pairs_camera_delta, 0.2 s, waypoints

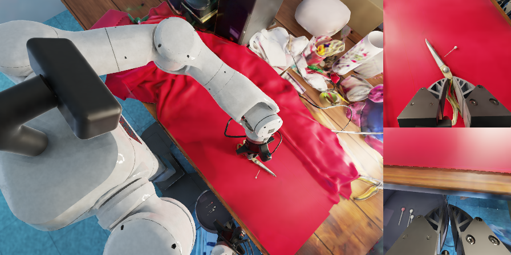R 166 408 749, 36 -10 93, 68 70 -19, 4. L 249 120 731, 17 59 79, -93 36 -6, 18. Camera 758, 0 -27 -96

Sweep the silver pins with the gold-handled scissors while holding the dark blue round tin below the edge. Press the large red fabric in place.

R: position x=+0 y=+0 z=+0 grip=-4 | L: position x=-2 y=+1 z=+2 rotation rx=+0.1 ry=-0.2 rz=+0.2 grip=-18
